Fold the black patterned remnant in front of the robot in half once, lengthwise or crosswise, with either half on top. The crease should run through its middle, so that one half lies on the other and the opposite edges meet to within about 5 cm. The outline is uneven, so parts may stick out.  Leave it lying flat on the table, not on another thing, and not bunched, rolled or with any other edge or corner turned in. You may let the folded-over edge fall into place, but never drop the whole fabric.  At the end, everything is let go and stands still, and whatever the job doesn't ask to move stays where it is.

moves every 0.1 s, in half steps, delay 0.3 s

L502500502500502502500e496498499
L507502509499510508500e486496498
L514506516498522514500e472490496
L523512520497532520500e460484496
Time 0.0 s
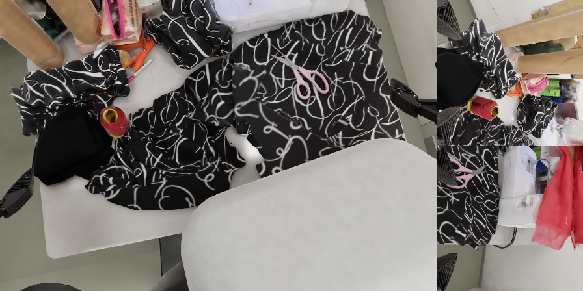C581 R592663319472559576593499535092e591654200 L402663273526558577595501468093e444644166

L535520521497540524500e452478495
L547530521494548527500e444474496
L557540514494556529500e436468499
L568548504492562527500e431464502
L572558488490566527500e430460506
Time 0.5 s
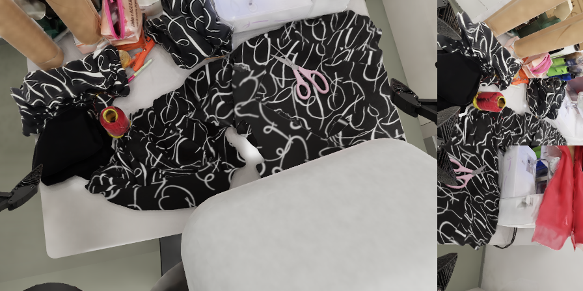C581 R592663319472559576593499535092e591654200 L408665278534564569582516445093e435641166

L577564473488570527500e430458510
L575570456487570522500e434456513
L569572441487570518500e439458515
L559570426486566516500e445458518
L550564418486560512500e451460517
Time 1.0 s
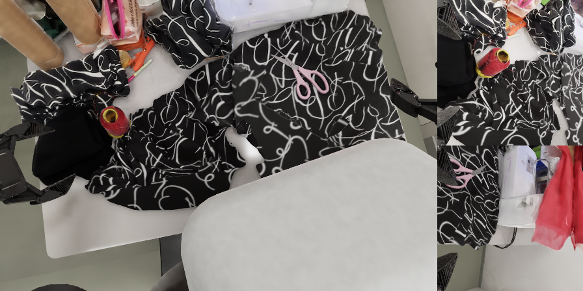C581 R592663319472559576593499535092e591654200 L425678276547578540533526409093e419632167

L540554419487554508500e459466518
L527544427487544506500e467472518
L516530444491532505500e476478513
L509518465493518503500e487486508
L502508484496508501500e495494503
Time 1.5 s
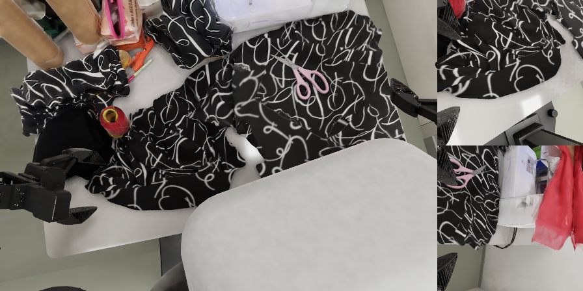C581 R592663319472559576593499535092e591654200 L438693258550587505478518404093e407623171

L501504494
hold
hold
hold
hold
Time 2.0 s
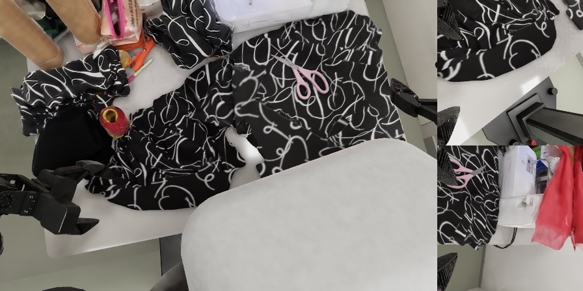C581 R592663319472559576593499535092e591654200 L440696252548587495467514407093e404620173

L500502500502500500460
L498506500502500500460
L498508500500500500460
L498508500500500500474
L500506500500502500489
L500506500
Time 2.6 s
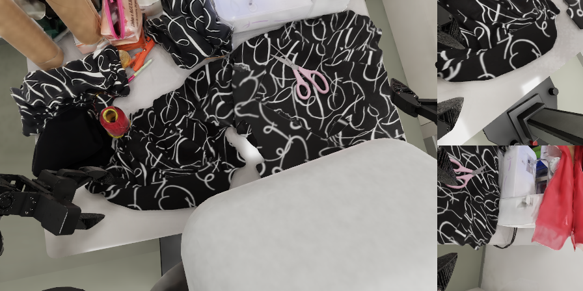C581 R592663319472559576593499535092e591654200 L439697252548588496466514407063e404620173

L500506500
L500508500
L498508500
L498508500
L500506502502502500500
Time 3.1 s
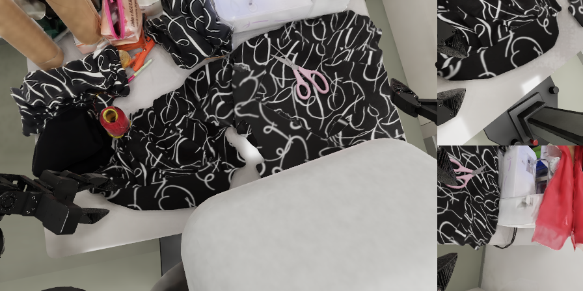C581 R592663319472559576593499535092e591654200 L439699252548588495466514407045e403620173

L500506502
L500506500
L500508500
L500508500
L500508500
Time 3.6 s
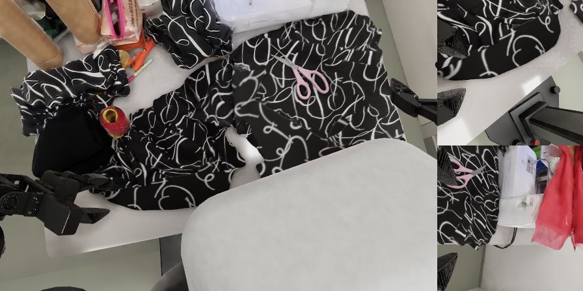C581 R592663319472559576593499535092e591654200 L439700252548588495465514407045e403621174

L500506500
L500504502
L500506502
L500506500
L502506500
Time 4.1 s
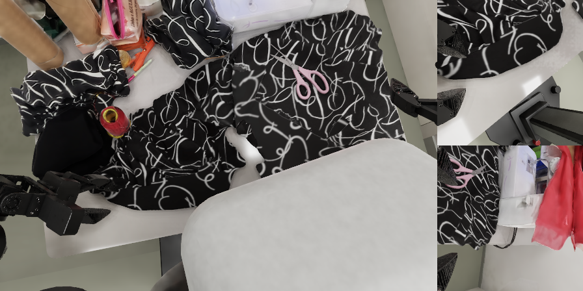C581 R592663319472559576593499535092e591654200 L439702251548588495465514407045e403621174

L502508500
L500508500
L500506500
L500504502
L500506502
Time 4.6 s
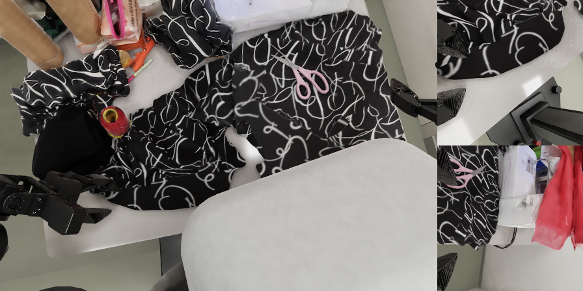C581 R592663319472559576593499535092e591654200 L439704251548588495465514408045e403622175

L500508500
L502508500
L502508500
L500504500
L500504500
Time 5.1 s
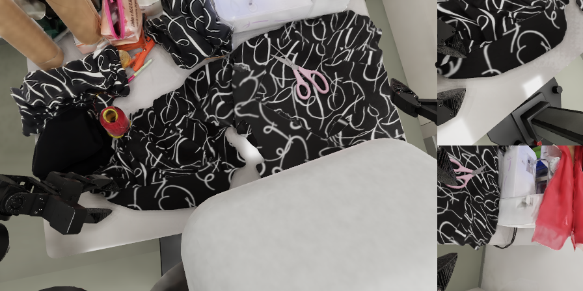C581 R592663319472559576593499535092e591654200 L439705251548588495465514407045e403622175

L500506502
L500508502
L500508500
L500508500
L500500500
